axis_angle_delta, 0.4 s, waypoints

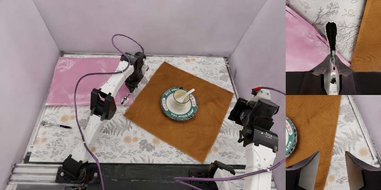R 241 -398 201, 75 -29 -59, -36 -93 0, 49. L 455 85 36, 12 -6 -99, -49 -87 -1, 8. Camera -96 28 878, 52 -1 -85, 2 -100 2

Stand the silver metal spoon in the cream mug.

right position: 0.0 0.0 -0.1; rotation: 0.93 -0.16 -0.33 0.5; gripper: 4.9
left position: -0.2 0.0 1.4; rotation: -0.74 -0.65 -0.14 0.8; gripper: 0.0
